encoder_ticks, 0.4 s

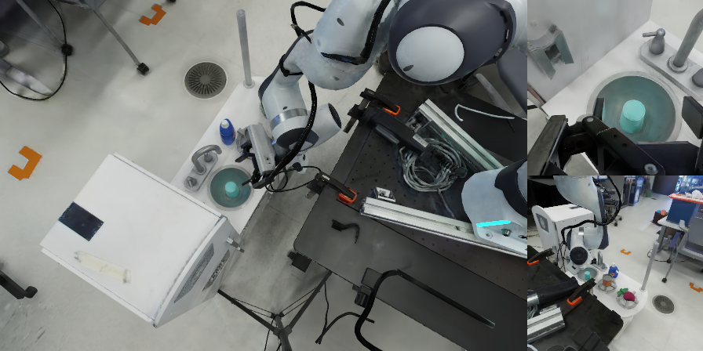R joints -1 69 12 -100 133 148 1, 561 196 144, 48 56 -67, 75 -66 -2, 75. Camera 355 393 1060, 15 -24 -96, -84 -53 0
2032,2837,2184,905,3556,3732,2060,75

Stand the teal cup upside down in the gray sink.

2035,2840,2179,912,3559,3727,2054,75
